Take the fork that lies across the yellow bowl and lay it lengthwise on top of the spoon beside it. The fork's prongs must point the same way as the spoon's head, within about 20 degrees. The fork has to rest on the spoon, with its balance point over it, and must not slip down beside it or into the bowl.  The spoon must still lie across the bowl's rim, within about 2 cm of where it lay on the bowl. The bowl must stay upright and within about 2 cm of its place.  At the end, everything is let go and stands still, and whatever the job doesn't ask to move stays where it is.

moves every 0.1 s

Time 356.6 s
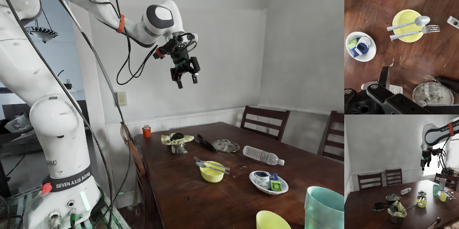C512 R520505403522597489436523573088e403436347

R508512500501506501460
R517525499502513501460
R519527500503514501460
R526535501504517501460
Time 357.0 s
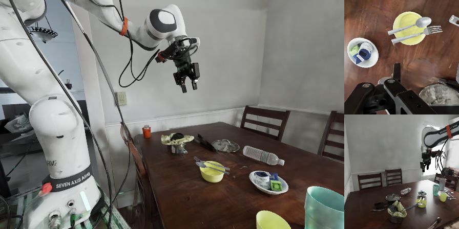C512 R522510402520597488443522579060e406436349

R528539502505519501460
R524533503505517501468
R524536503505519502479
R525537503505520502488
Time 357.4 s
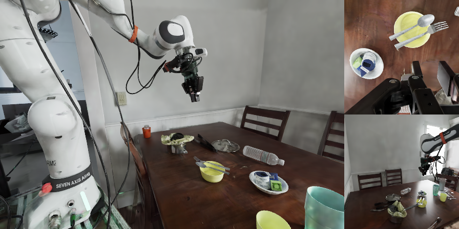C512 R528521402516598487456519588025e413435353

R522531504505518501500
R524534504505519501500
R525536504505520501500
R523531504505518501500
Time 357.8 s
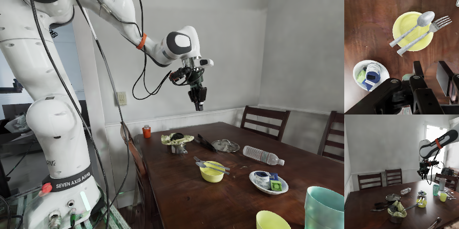C512 R532532401513598488472515595024e419436357

R524534504505519501500
R524537505505520501500
R521532505505517501500
R521536505505518501500
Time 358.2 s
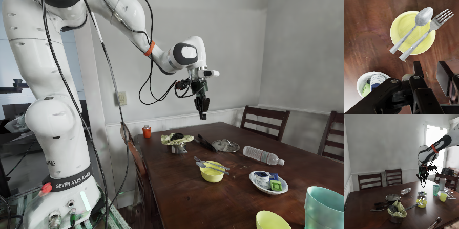C512 R536542401509599489488512599024e427437361

R522539504505520501500
R520533504504518501500
R519537504504519501500
R519540504505521501500
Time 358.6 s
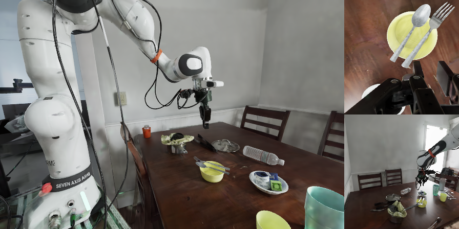C512 R539553401506599491505509600024e434439365

R517534504505518500500
R517538504505519501500
R517540504505520501500
R515534504504518501500
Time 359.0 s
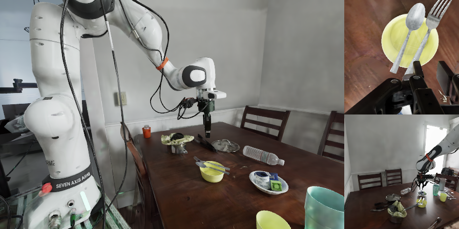C512 R541564402503600494522505597024e441442368

R515537503504518501500
R514537503504518500500
R513535503504518500500
R512526503503514500500
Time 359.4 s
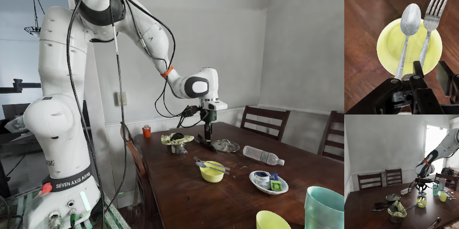C512 R543575402501600497536503593024e447445371

R510522503503512500500
R510518503503511500500
R510516503502510500500
R509515503502509500500
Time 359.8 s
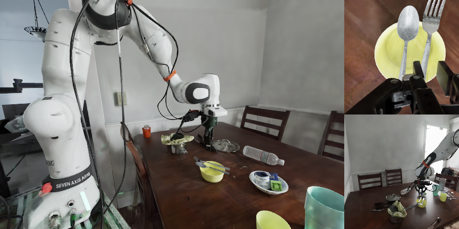C512 R543580402500600498544502590024e450447372

R509513503502508499500
R509512503502508499500
R509512502502507499500
R508511502502507500500
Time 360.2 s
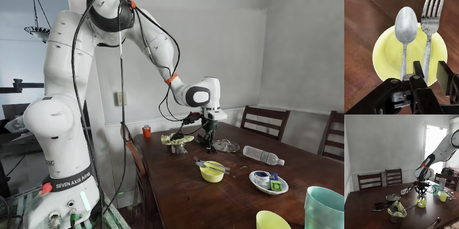C512 R543584402500600499549501587024e452449373

R508511502502507500500
R508508502502506499500
R509505502502504499500
R508503502501503499500
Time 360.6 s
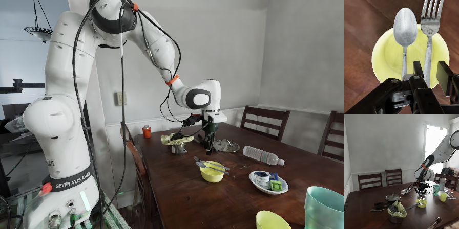C512 R544586402499600499551501586024e453449374

R508501502501503499500
R508501502501503499500
R507501502501503499500
R506501502
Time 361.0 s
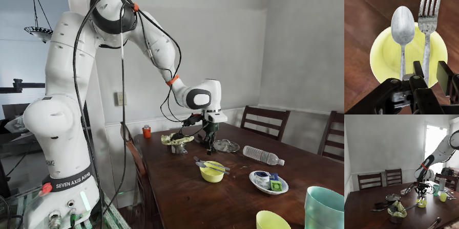C512 R545586402500600500553500585024e454450374

R505502501
R503501501
hold
hold
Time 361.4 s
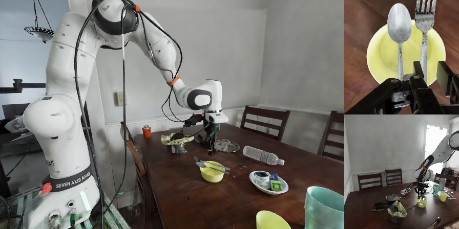C512 R546586402500600500554500584024e455450375

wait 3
R503509499
R507519499
R507519499
R506523499
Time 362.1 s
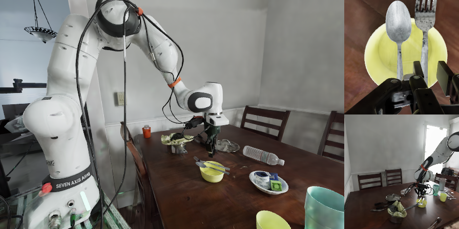C512 R547590402500600500554500584024e457452375

R505523500
R504521501
R504518501
R503514502
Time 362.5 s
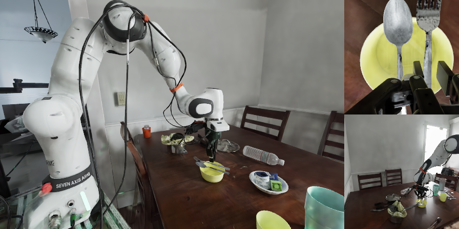C512 R548596401500600499555500583024e460455377

R502512502
R501511502
R501509502501497500500
R501509503501497500500
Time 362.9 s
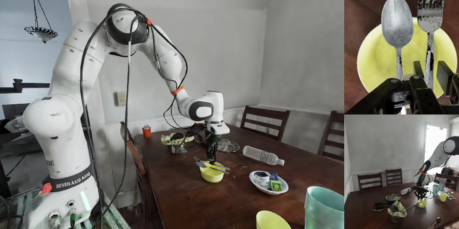C512 R548599401500600499555500583024e462457378

R501509503501497500500
R500506503501497500500
R500504502501497501500
R500502502501497501500
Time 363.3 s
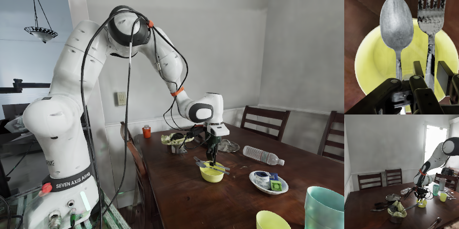C512 R548600401501600499555500583024e462458378

R500501502501497500500
R500500502501497501500
R500500502501497501500
hold
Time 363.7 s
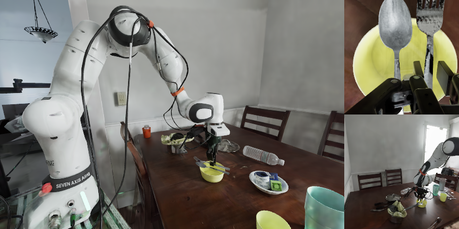C512 R548600402501600500554500584024e463458378

hold
hold
hold
hold
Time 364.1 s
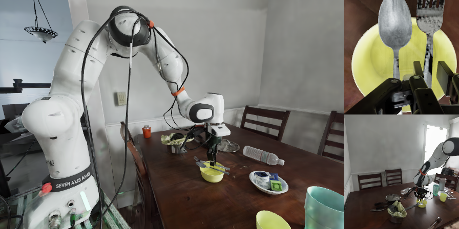C512 R548601402500600500553500585024e463458378

hold
hold
R498500500500500500476
R499500500500500500476
R499500500500500500480
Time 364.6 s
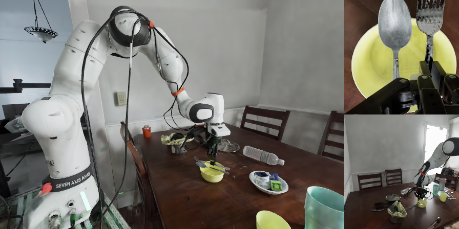C512 R548601402500600500553500585010e463458378

R499501500500500500489
R499501500500500500490
R499500499500500500490
R499496499
R499492499
R499485496
R499478493501500501490
R500476488
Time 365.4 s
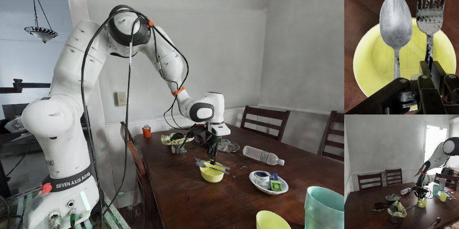C512 R548599402499600500553500585010e463457377

R501477484
R500481483
R498487487
R496491489500500501490
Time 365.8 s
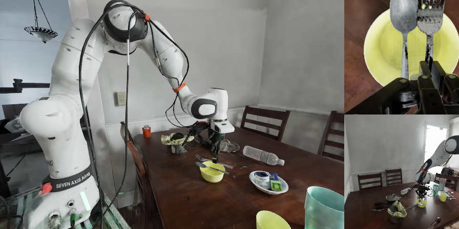C512 R550595398499600501553500585010e461455375

R495493489
R495493489
R496492487
R497492486501499500490
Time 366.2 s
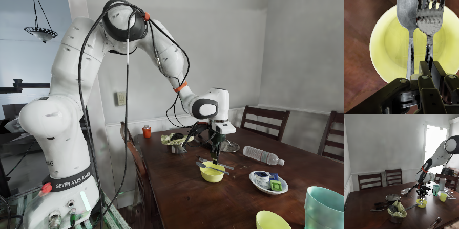C512 R550595396498600501553500585010e462455374

R496492488
R495492491
R494492495
R493493497
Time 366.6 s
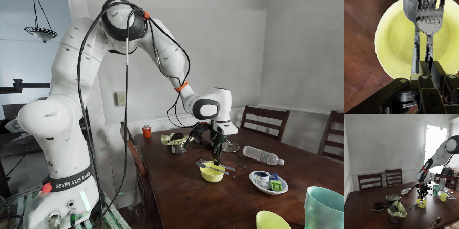C512 R550595394498600502552499585010e462455373

R493493498
R494493498
R496495498
R498497499
